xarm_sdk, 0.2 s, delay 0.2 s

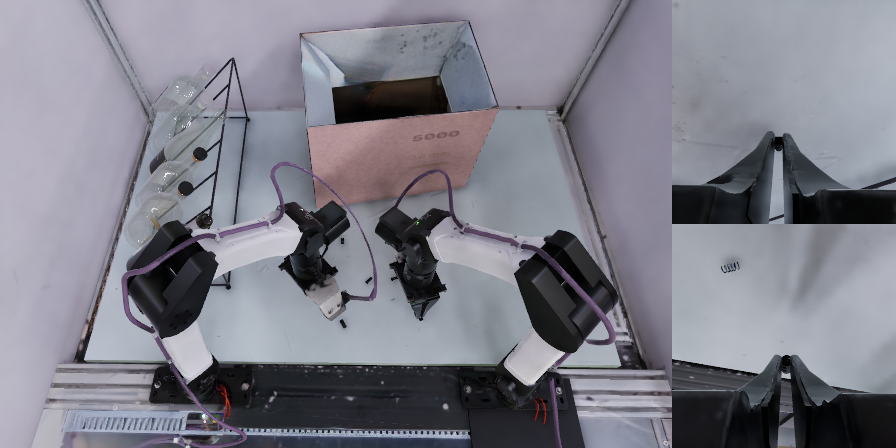R 152 -131 40, -6 2 -100, 31 -95 -3, 8. L 232 115 39, -2 -3 -100, -64 76 -1, 6. Camera -183 9 954, 51 3 -86, 2 -100 -3
right.set_servo_cartesian([151.9, -130.6, 40.3, -178.1, 3.1, 18.2])
right.set_gripper_position(75)
left.set_servo_cartesian([231.9, 115.0, 39.2, -179.6, -1.9, -139.9])
left.set_gripper_position(64)

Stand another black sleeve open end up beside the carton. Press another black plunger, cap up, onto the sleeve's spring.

right.set_servo_cartesian([186.2, -128.1, 59.6, -179.4, -11.3, 19.3])
right.set_gripper_position(0)
left.set_servo_cartesian([240.6, 100.8, 58.1, -179.3, -14.0, -118.5])
left.set_gripper_position(5)
